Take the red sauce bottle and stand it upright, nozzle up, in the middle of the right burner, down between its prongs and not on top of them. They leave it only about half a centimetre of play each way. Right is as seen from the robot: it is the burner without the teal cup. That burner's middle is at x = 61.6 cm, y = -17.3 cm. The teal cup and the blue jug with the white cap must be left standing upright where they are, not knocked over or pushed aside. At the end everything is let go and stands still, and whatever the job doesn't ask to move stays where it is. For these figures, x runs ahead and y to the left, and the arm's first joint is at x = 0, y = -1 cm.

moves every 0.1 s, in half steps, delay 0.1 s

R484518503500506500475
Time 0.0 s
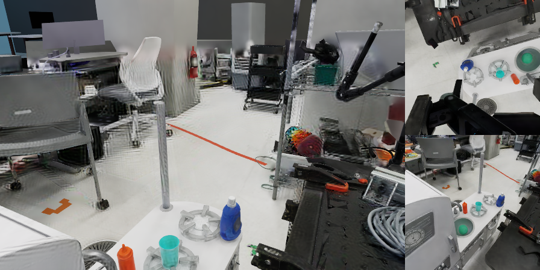C521 R530483361508599507433511427088e629399300

R470536507499512502475
R441570511499524502478
R419598514499534504488
R397626517499542504500
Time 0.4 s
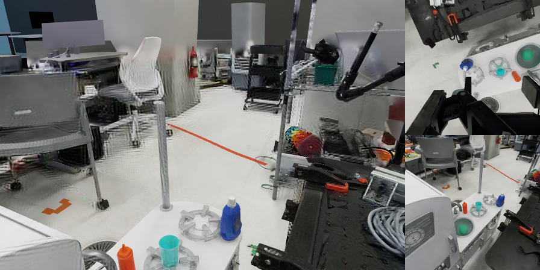C521 R525490362507599507427510432063e623398304

R383642520497550503500
R375650524497552503500
R369650530497554503500
R365648535497554503500
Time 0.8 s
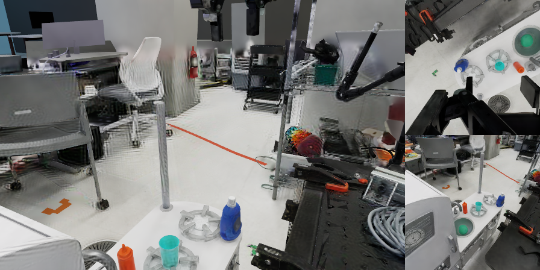C521 R509512363506600504413507452063e605398315

R363648539499554504500
R363652539499554504500
R364654537499554502500
R367658534499554502500
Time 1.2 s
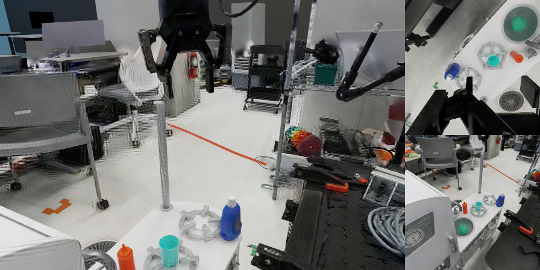C521 R492534367504600502403505476063e584406328

R367660530499554502500
R371666531501554504500
R376670533503554503500
R384674534503554503500
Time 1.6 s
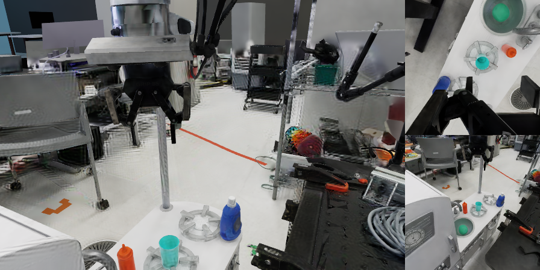C521 R476557370503600499400503503063e565421339

R389678533503554503500
R400684531503546503500
R408688527501542504500
R430676520501528504500
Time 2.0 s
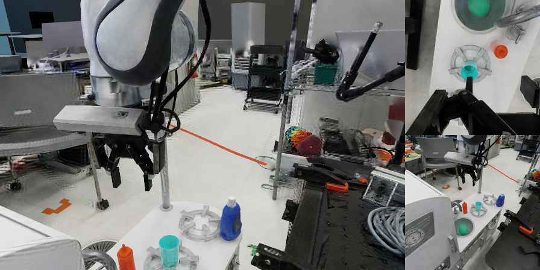C521 R465583372502600500403502526063e550441343

R445662517501518503500
R459628513501510503500
R468600512501508503500
R473566510501506503500
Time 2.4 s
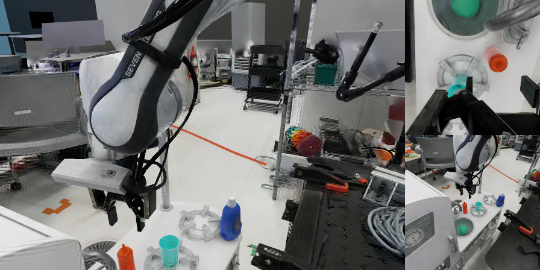C521 R461604373501600499405501531063e542459345

R476542509501506503500
R480522508
R483510507
R486506504
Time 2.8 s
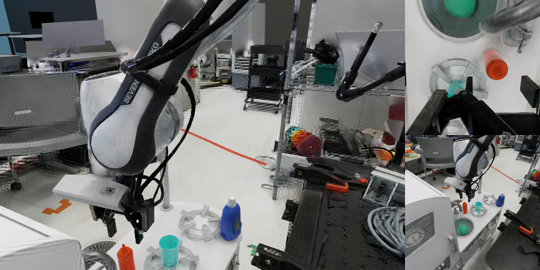C521 R459609374500600499405501531063e541466345

R490504503
R492504504
R493504502
R493504502
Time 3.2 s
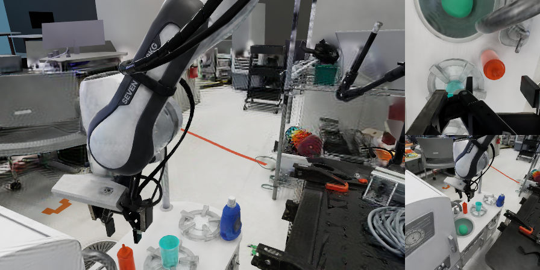C521 R458609374500600500405500532063e541466345

R496504501
hold
hold
hold
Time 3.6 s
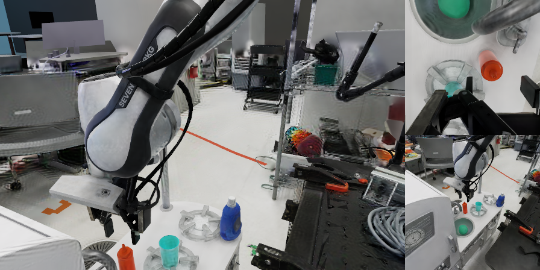C521 R457610374500600500406500533063e540467344

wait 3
R502518501
R499536502
R499570504
R496596505
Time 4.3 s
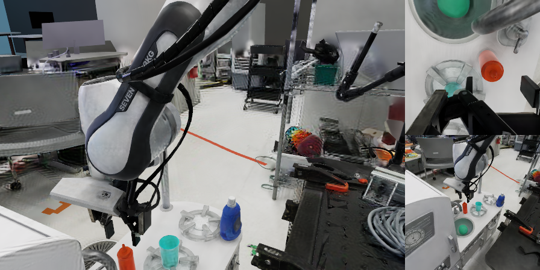C521 R458613375500600500406500534063e540471344

R494594504
R490582505
R487556506
R485534505
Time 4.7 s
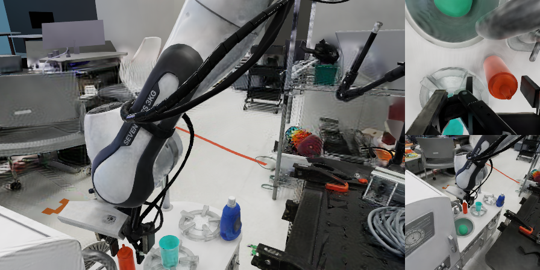C521 R459626375501600500406501534063e540481344

R487516506502498501460
R490506505500498500460
R493502502500498500460
R496500501500498500460
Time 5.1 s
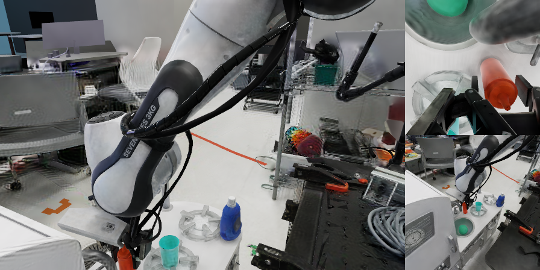C521 R457628375500600500406500534041e540485344

R497502501500498500460
R500502500500498500466
R502488501500498500466
R502474501500498500466
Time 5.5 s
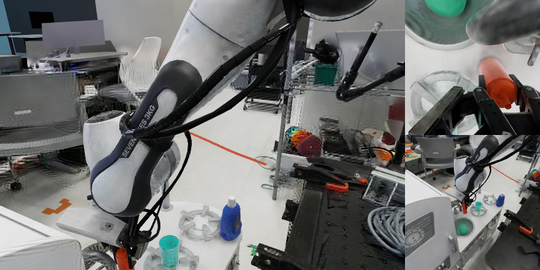C521 R457627375500600500406500534033e540485344

R503444503
R504412506
R520384534499486497490
R541366559499472496490
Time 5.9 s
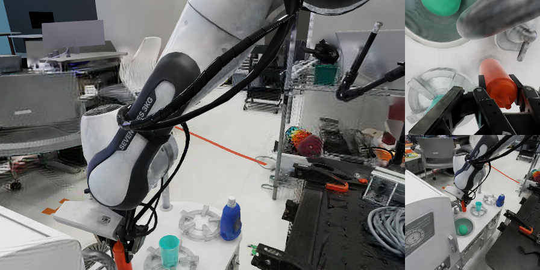C521 R454621377499600501406498533033e540480345

R571386593498460495490
R595414616495454496490
R618450624495450496490
R626474618497448497490
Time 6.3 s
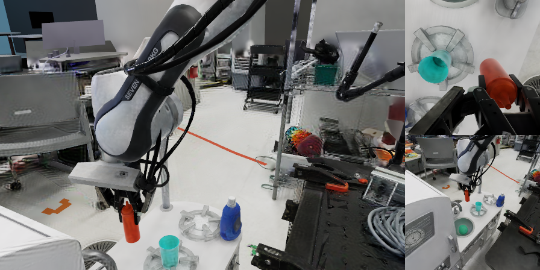C521 R462608396500600502401500515033e544470352

R631484603496446499490
R630484590497444501490
R632486576497444503490
R638486567497444503490
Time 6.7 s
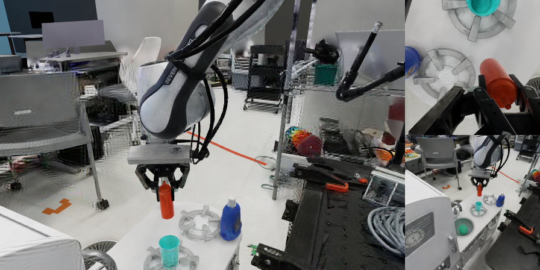C521 R481609415502600501400502491033e553467364

R624500545499458504490
R605512526499472504490
R567520502499484504490
R534524487499488504490
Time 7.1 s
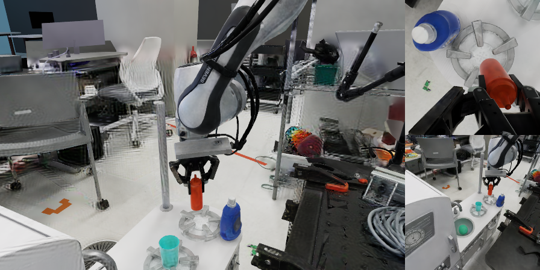C521 R499613424502600500403502477033e560465371

R508518482501490504490
R500516483501490504490
R496508486502492505490
R494502492502492505490
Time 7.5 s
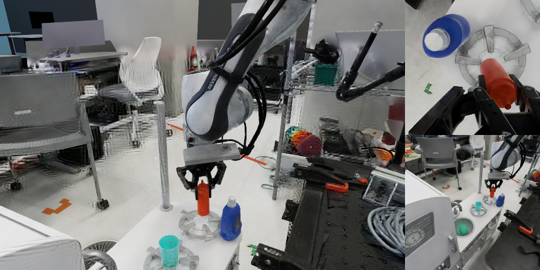C521 R501616423503600499403502476033e561466372

R494496494502492505490
R494494494502492505490
R494494494502492505490
R494494494502492505490
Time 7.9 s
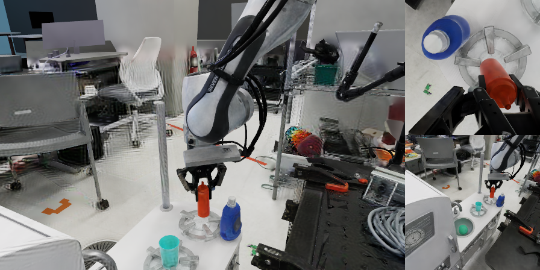C521 R500616423502600499403502476033e561467372

R498494493501494504490
R503496492
R506494496
R507494498
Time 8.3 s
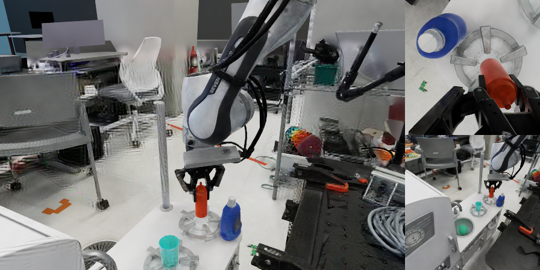C521 R500617422500600500404500473033e561467372

R504492499
R503492499
R501492498
R501494498
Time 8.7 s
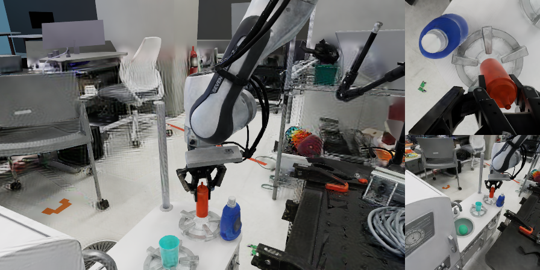C521 R500616422500600500404500473033e562466373

hold
hold
hold
hold
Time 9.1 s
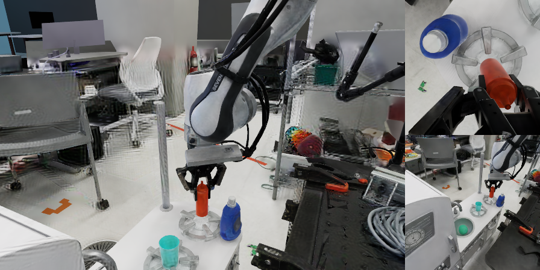C521 R500616422500600500404500473033e562466373

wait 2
R499506504
R498512506
R497518508
R497524509
R496532511
R493536513
R493540514
R490540516
R490538518
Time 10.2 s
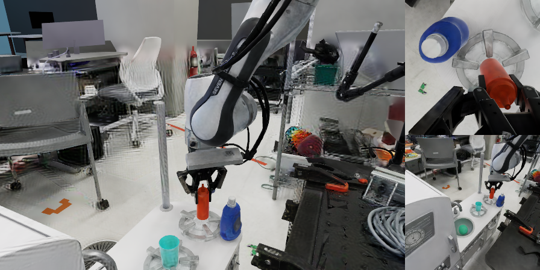C521 R501618421500600499404500473033e562468373

R490536518
R492534516
R492532516
R493528514
